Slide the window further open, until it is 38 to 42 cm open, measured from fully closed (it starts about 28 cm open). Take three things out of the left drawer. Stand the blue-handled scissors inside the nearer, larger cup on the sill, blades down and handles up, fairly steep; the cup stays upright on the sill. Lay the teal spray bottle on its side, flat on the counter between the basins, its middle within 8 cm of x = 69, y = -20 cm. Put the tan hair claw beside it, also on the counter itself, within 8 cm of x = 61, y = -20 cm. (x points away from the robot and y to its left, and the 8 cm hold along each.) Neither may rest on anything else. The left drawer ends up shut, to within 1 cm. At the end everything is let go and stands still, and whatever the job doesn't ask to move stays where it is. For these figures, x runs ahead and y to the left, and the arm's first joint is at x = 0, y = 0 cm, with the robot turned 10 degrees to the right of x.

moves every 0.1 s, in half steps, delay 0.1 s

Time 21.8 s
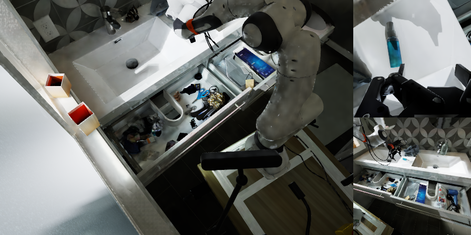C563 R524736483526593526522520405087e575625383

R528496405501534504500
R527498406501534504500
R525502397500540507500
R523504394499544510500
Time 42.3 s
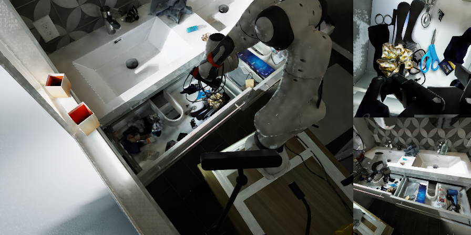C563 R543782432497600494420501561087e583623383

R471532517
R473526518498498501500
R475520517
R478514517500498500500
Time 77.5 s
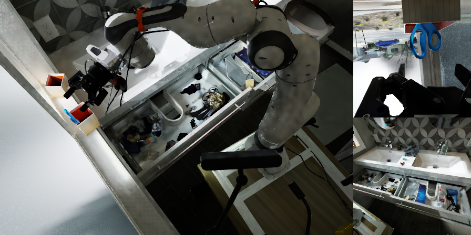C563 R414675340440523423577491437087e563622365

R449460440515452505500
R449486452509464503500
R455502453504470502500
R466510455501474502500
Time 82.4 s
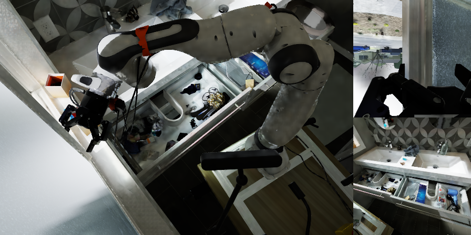C563 R429667300462532413591500460087e570615351

R557504558502496499500
R566510560505498497500
R576514560507502493500
R561506549505502497500
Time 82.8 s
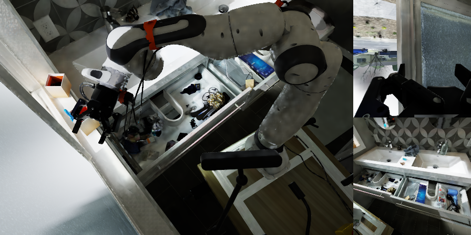C563 R437669307464534413592498461087e575613349

R556522545514506488460
R551538541520508480460
R541536533518506481460
R531548532524510475460
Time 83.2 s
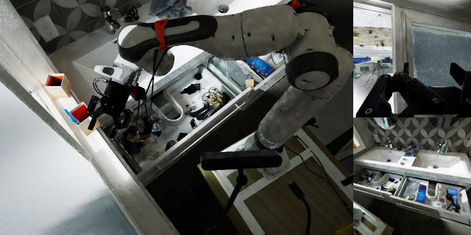C563 R444674313464542417591495458070e581611345

R522558533528514470460
R515570533533516464460
R509574528535518462460
R506576520537520461465
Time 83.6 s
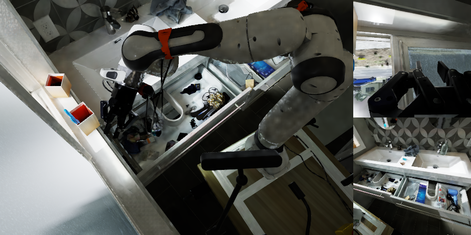C563 R450684318468559426587488452030e583610342

R505576516535520462475
R506578513535522462485
R507580510533524464495
R508582509531526463500
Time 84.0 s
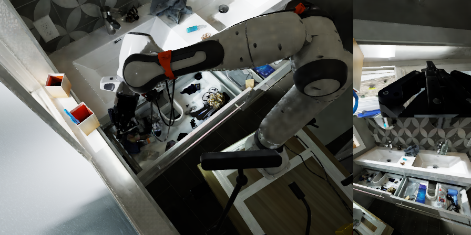C563 R453697320475578442579481441000e583610341

R509584506529528464500
R512586504527530465500
R513588501527530468500
R518588498525532469500
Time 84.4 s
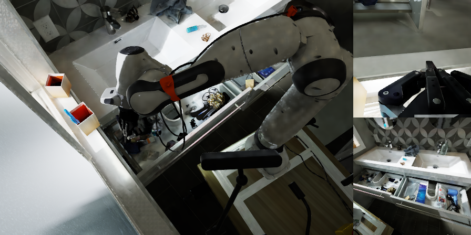C563 R459710322486590459566478428000e581611341

R522588493523534470500
R509564492517526479500
R512562490516526480500
R518564488517530482500
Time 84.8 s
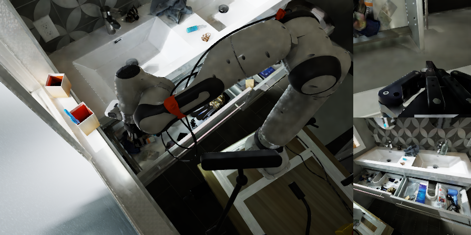C563 R465722322495596472552479417000e578612343

R513556491513526484500
R522562486514528486500
R526566485514530486500
R522560486513528487500
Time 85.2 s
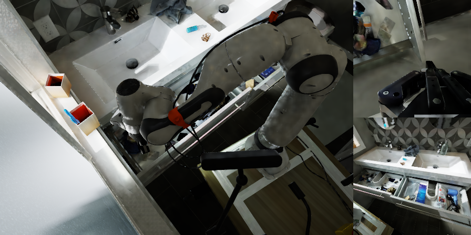C563 R471730320502598480538481410000e576612343

R528562481513530487500
R533564481514534488500
R529560483512532490500
R536562479513534491500
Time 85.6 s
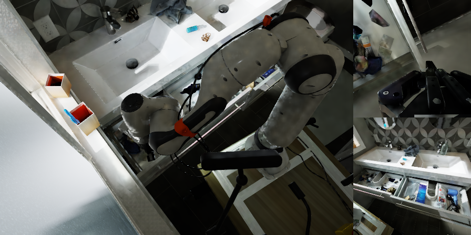C563 R479739318508599487523485404000e575613343

R541564475512536492500
R538560475512534492500
R543560471511534495500
R547560469511536495500
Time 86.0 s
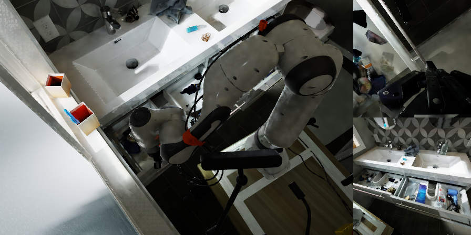C563 R488747315512599491506491401000e574613342

R545558470509536496500
R545564470511534498500
R542568470509532499500
R541570468507530500500
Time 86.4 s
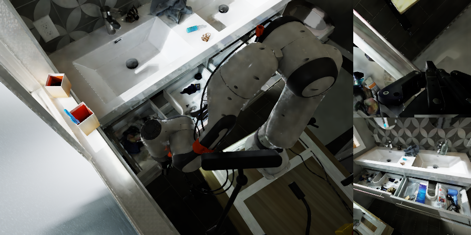C563 R498756311514599495489496401000e573613341

R529582471504526499500
R518592476503520501500
R506588480502514499500
R497596481499510498500
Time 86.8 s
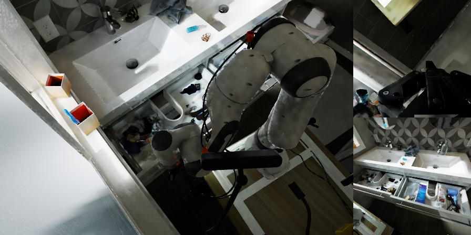C563 R505766309513599498477501403000e569615342

R488602482497506499500
R483590482
R471584493
R456576505
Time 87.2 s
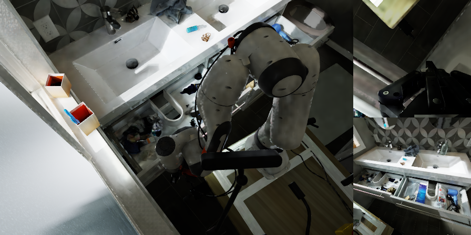C563 R507778309514599497475501403000e559621345

R441556522
R433538532
R429524542499504503500
R427516548501502504500
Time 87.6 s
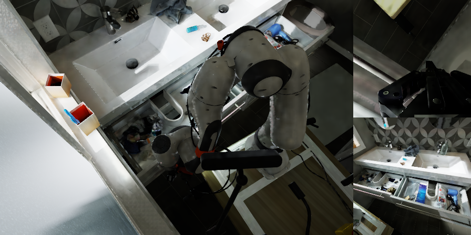C563 R502783313513599496473500404000e553625347

R425514561503504508500
R422514571506506508500
R421516573507508510500
R410516586507510514500
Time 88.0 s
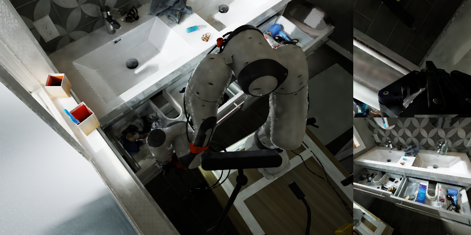C563 R495783319510599497470500405000e552626349

R404514594508512516500
R408514589508514516500
R408514589508514516500
R410514588508514516500
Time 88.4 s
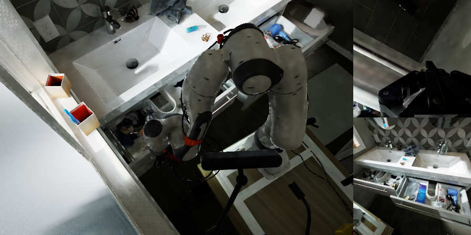C563 R486783330503600499465501407000e551627351

R414516581510514515500
R413518582510514515500
R411518583510516515500
R413518579510514515500
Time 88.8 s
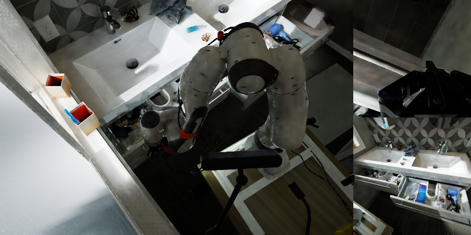C563 R477783341497600503458501409000e550629353

R411518583510514515500
R407518588511514517500
R410518586510514515500
R408516589511514517500
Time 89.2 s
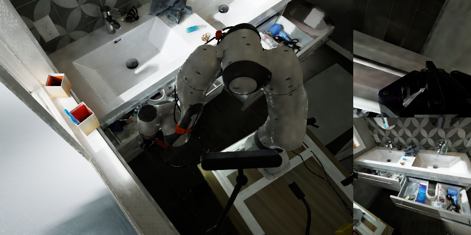C563 R469783351490599506452501412000e547631354

R407516592511514517500
R410516588511514517500
R411516587510512515500
R417518581510510512500
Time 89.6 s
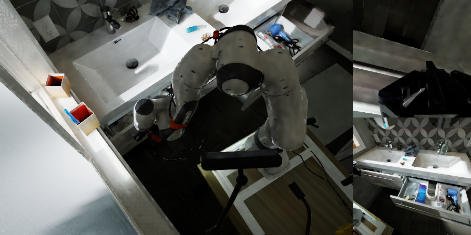C563 R460782361484598510446499416000e545634355

R425518571509508511500
R434518563508506509500
R440520554506504506500
R447520547505502504500
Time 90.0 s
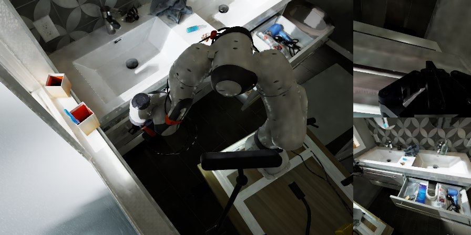C563 R453782370480597513442499418000e543637356

R457520536
R460522534
R463522531
R464522533
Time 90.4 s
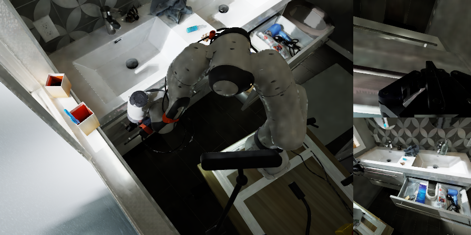C563 R450782373479597514441498419000e541638357

R464522533
R463520534
R464520533
R468520528
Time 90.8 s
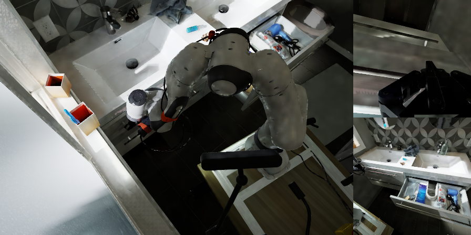C563 R448782375478597514441498419000e541639358

R472520523
R477520520
R479520516502496496500
R481520515
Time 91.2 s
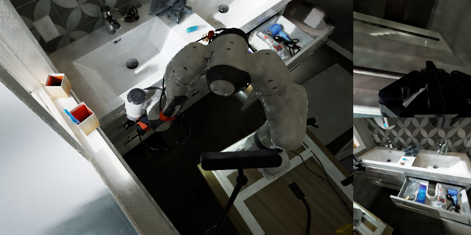C563 R446783376478597514441499419000e540641359

R483514514
R486506512
R491500508
R494496506
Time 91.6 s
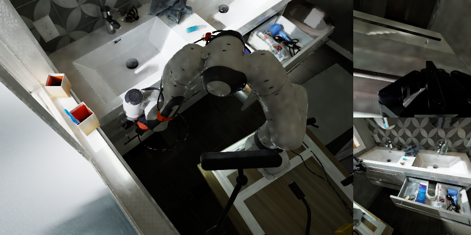C563 R445785378479597514442500418000e539643360

R498496504
R498496504
R498496504
R498496504
R498496504
R498496504
R498496504
R498496504
R497496502
R497496502
R512490485
R527486465
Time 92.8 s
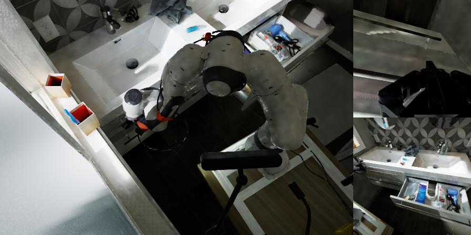C563 R444785378480597515442500418000e539643360

R544468447501500502540
R560450427501502502540
R574424420500504500540
R583406419499506498540
